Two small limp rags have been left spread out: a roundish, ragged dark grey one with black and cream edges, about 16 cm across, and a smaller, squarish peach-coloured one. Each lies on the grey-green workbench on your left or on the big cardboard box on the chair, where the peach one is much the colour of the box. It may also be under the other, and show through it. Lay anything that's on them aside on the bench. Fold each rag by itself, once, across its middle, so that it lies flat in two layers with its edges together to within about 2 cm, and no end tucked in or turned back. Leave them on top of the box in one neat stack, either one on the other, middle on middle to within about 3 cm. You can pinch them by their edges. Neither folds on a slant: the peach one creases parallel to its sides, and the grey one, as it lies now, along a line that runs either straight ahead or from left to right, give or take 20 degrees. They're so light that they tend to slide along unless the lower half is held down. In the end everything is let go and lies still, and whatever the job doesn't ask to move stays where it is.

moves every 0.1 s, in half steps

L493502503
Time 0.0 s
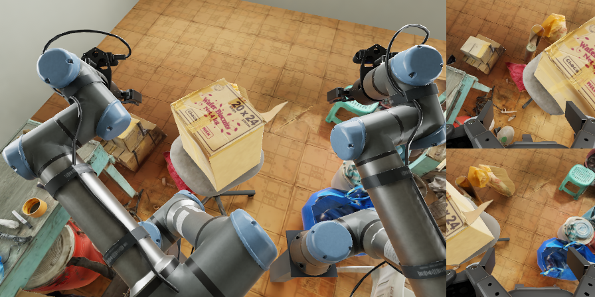C560 R592658384499588547600501499087 L423659386502589546600498499088

L473504512498496500500
L441512528494490499500
L407520543491484496500
L376532553489480495500
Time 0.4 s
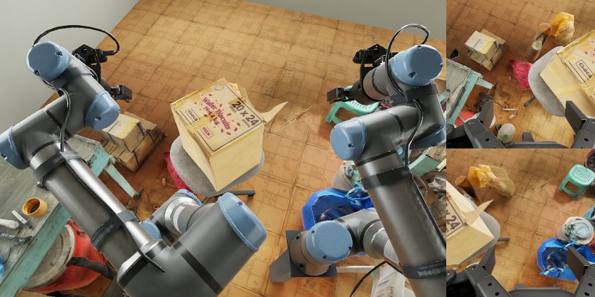C560 R592658384499588547600501499087 L414661390501590543600497504088

L348544557487476495500
L323562560485472495500
L303580558485470495500
L288602552483468494500
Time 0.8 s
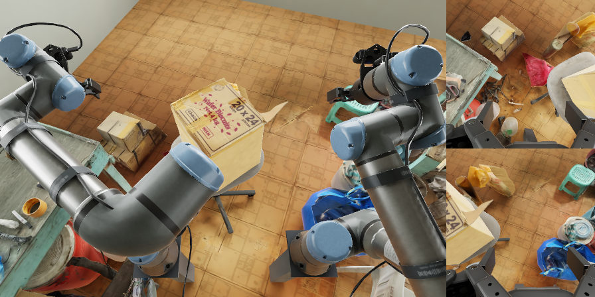C560 R592658384499588547600501499087 L379674401497594533597494524088

L278624542481466494500
L273648528481464492500
L274670512481464492500
L282686496481466492500
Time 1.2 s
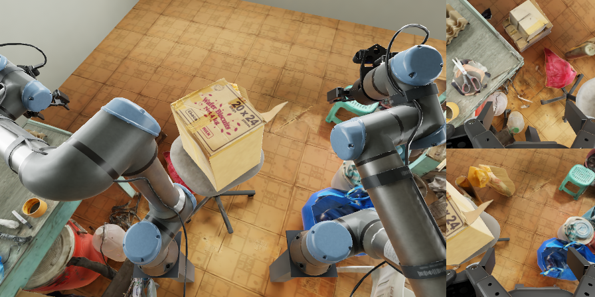C560 R592658384499588547600501499087 L338702406496598521589494545088

L296698480481466492500
L313706464483468494500
L336706452483468494500
L360700445485472495500
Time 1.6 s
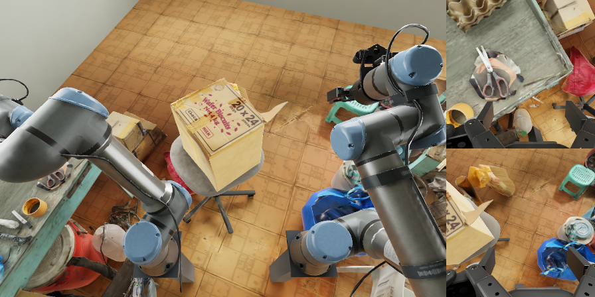C560 R592658384499588547600501499087 L305739399497600509578497563088

L385686444485474493500
L410666446489480495500
L433638453491482496500
L453604461492488498500
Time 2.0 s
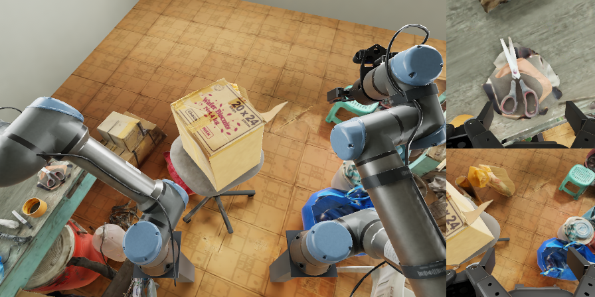C560 R592658384499588547600501499087 L290768390500600501569499573088

L473564476494492499500
L486528489
L495508497
hold
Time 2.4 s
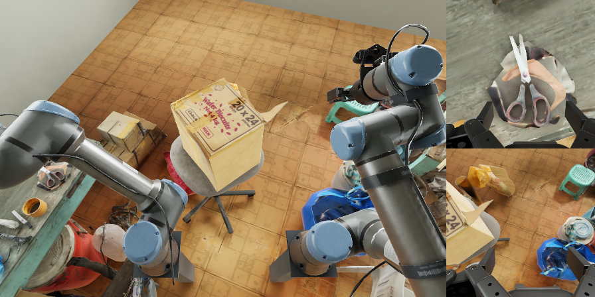C560 R592658384499588547600501499087 L287773388500600500567500574088

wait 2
L498534498500498500500
L497596495500494500500
L499622494500492500500
L503582495
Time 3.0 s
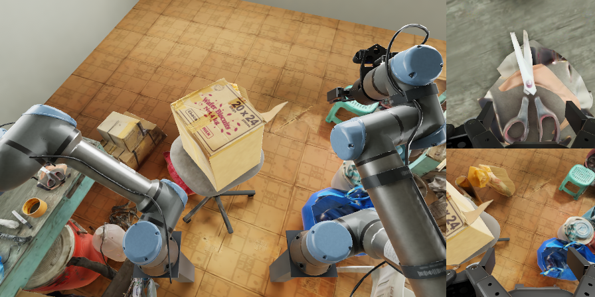C560 R592658384499588547600501499087 L287788387500600500565500576088

L505526497
hold
hold
hold
hold
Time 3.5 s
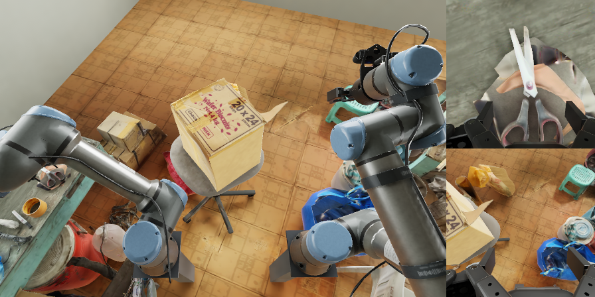C560 R592658384499588547600501499087 L287790387500600500564500576088

L500500500500500500482
L500500500500500500482
L498502500500500500484
L498504500
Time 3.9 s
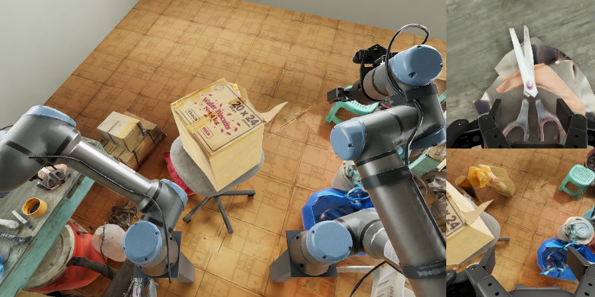C560 R592658384499588547600501499087 L287790387500600500564500577070

L500506500
L500508502
L500508500
L502508500
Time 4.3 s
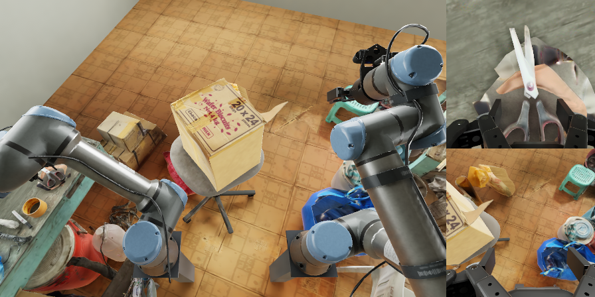C560 R592658384499588547600501499087 L287791387500600500564500577070

L500508500
L502510500
L502510500
L500508500
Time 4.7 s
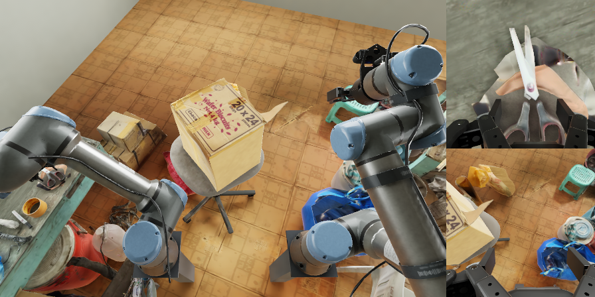C560 R592658384499588547600501499087 L287792387500600500564500577070

L502508500
L500508500
L500508500
L502510500
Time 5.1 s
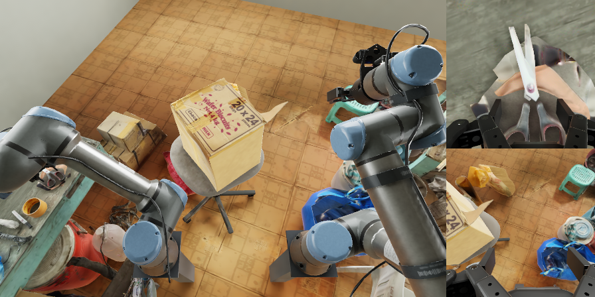C560 R592658384499588547600501499087 L287793387500600500564500577070

L500508502
L500510500
L500500500
L500500500
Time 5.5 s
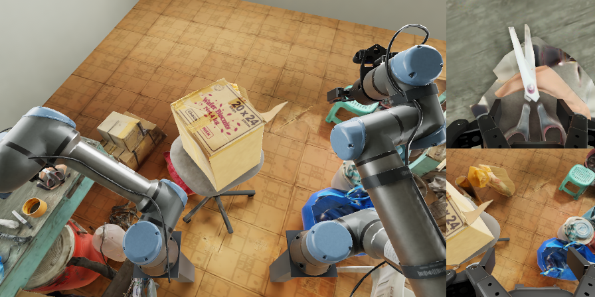C560 R592658384499588547600501499087 L287793387499600500564501577070

L502498500
hold
L500490500500500500490
L500480500500500500490
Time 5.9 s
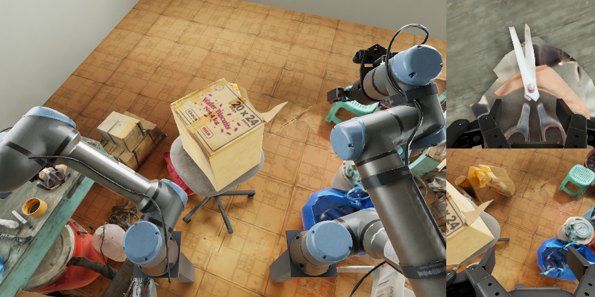C560 R592658384499588547600501499087 L287792387500600500564500577065

L500482500500500500460
L502492500500500500460
L502500500500500500460
L500500500500500500460
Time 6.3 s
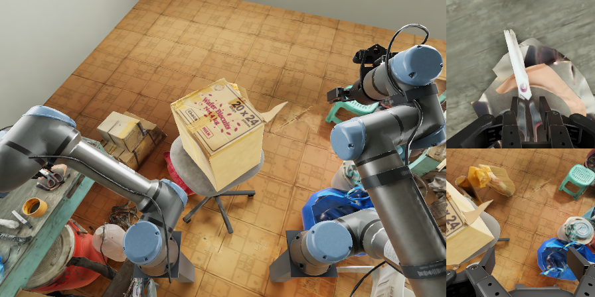C560 R592658384499588547600501499087 L287790387500600500564501577029

L500500500500500500471
L500500500500500500471
L500500500500500500471
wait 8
L498476500
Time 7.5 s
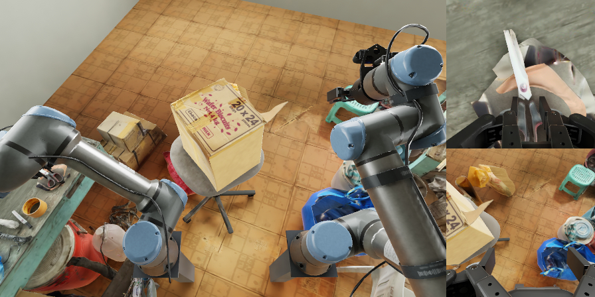C560 R592658384499588547600501499087 L287790387500600500564500577029

L496454499
L473436490500512500490
L451436481500522500490
L430436474500532500490
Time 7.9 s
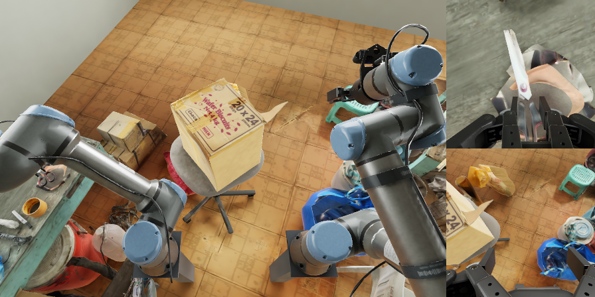C560 R592658384499588547600501499087 L283781385500600500569500572029

L428438474500532500490
L424438473500534500490
L426440472500534498490
L453464482500522498490
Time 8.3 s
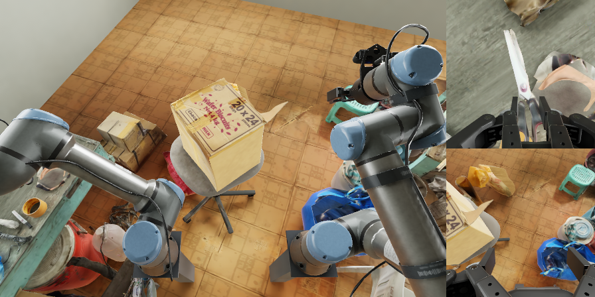C560 R592658384499588547600501499087 L268768380500600500584500555029

L481488492500510500490
L502506498
L502504500
hold
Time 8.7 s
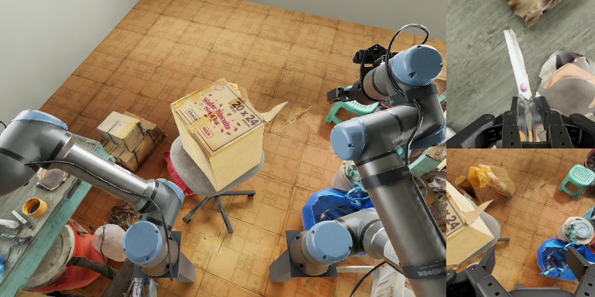C560 R592658384499588547600501499087 L267768379500600500585500553029

hold
L496506499500504500490
L482518496500512500490
L461538490500526498490
L443558481500538498490
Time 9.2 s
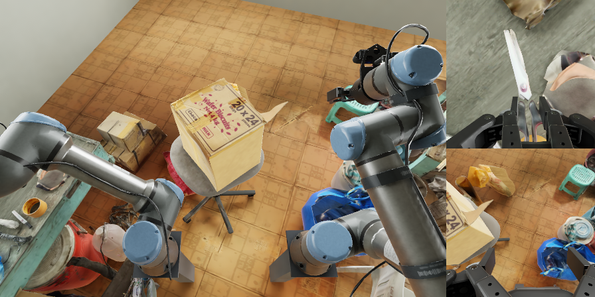C560 R592658384499588547600501499087 L263772378500600500590500543029

L434572475500548498490
L434578473500550500490
L437578472500550500490
L445574472500544500490
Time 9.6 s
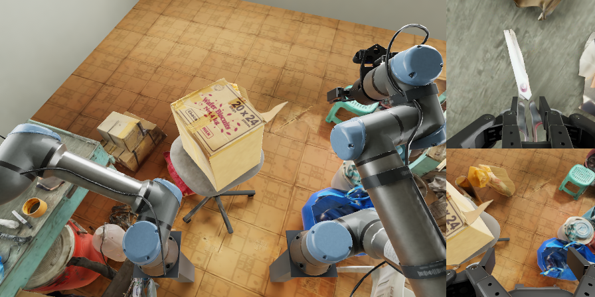C560 R592658384499588547600501499087 L251785374500600500599500514029

L454562476500536500490
L473542484500524500490
L488518491500510500490
L497506495
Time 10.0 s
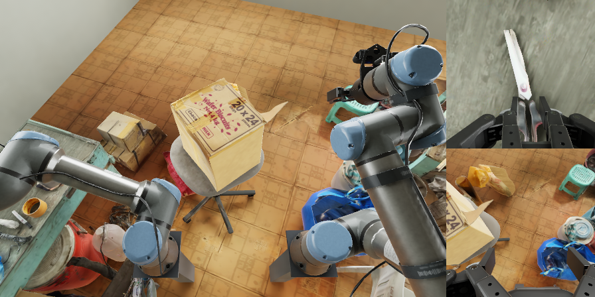C560 R592658384499588547600501499087 L247792371500600500600500500029

hold
hold
hold
hold
L500502498500500500517
